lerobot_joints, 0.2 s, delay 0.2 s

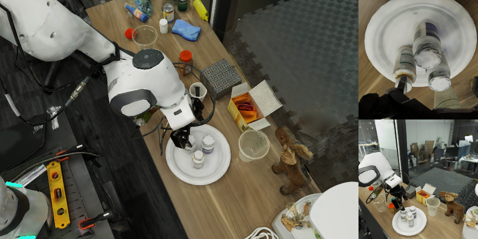R joints 62 39 -49 -136 34 169 39, 551 8 117, 24 -28 -93, 78 63 1, 81. Camera 364 -270 948, 18 38 -91, 90 -43 0
{"j1.pos": 62.5, "j2.pos": 39.3, "j3.pos": -49.3, "j4.pos": -135.6, "j5.pos": 33.8, "j6.pos": 169.0, "j7.pos": 39.2, "grip.pos": 100}

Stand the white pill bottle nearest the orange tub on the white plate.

{"j1.pos": 80.1, "j2.pos": 31.0, "j3.pos": -66.5, "j4.pos": -144.1, "j5.pos": 28.6, "j6.pos": 162.0, "j7.pos": 42.7, "grip.pos": 100}
